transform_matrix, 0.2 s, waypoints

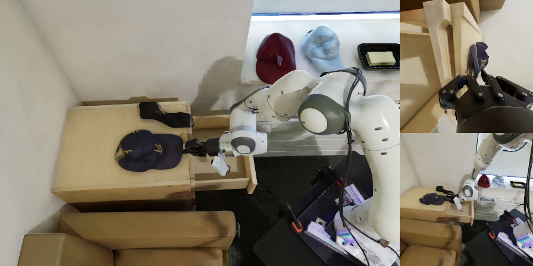R 638 267 27, 65 70 -30, 19 23 95, 34. Camera 189 547 1196, 35 -29 -89, -64 -77 0
matrix: -0.737 0.192 0.648 0.638 0.676 0.235 0.699 0.267 -0.018 0.953 -0.303 0.027; gripper: 0.034

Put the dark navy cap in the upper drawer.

matrix: -0.732 0.210 0.648 0.654 0.681 0.224 0.697 0.280 0.001 0.952 -0.307 0.024
